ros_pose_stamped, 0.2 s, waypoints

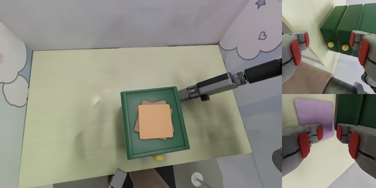R 408 -122 30, -4 67 -74, -5 74 67, 41. L 139 136 91, 75 -50 -44, 36 -24 90, 106. Camera 285 102 629, 26 -14 -95, -11 -99 12
right_pose: {position: {x: 0.4080, y: -0.1223, z: 0.0299}, orientation: {x: 0.032, y: -0.932, z: -0.361, w: 0.011}}
right_gripper: {position: 0.0410}
left_pose: {position: {x: 0.1392, y: 0.1358, z: 0.0909}, orientation: {x: 0.747, y: 0.400, z: 0.251, w: 0.468}}
left_gripper: {position: 0.1060}

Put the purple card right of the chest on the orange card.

right_pose: {position: {x: 0.4079, y: -0.1224, z: 0.0278}, orientation: {x: 0.033, y: -0.932, z: -0.360, w: 0.011}}
right_gripper: {position: 0.0377}
left_pose: {position: {x: 0.1362, y: 0.1352, z: 0.0893}, orientation: {x: 0.748, y: 0.402, z: 0.247, w: 0.467}}
left_gripper: {position: 0.1058}
